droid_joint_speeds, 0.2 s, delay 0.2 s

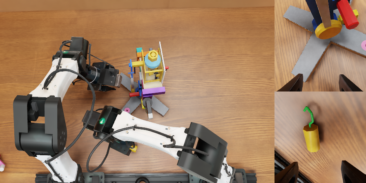R joints 66 116 89 -77 0 5, 135 55 83, -8 -19 -98, 90 -45 2, 55. L joints -4 108 74 -49 39 98, 351 115 98, 3 -64 -77, -96 19 -19, 45. Camera 21 36 913, 34 -1 -94, -2 -100 0

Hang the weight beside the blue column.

[0.00, 0.02, -0.07, 0.05, -0.01, -0.03, 0.43, 0.00, 0.00, 0.00, 0.00, 0.00, 0.00, 0.54]
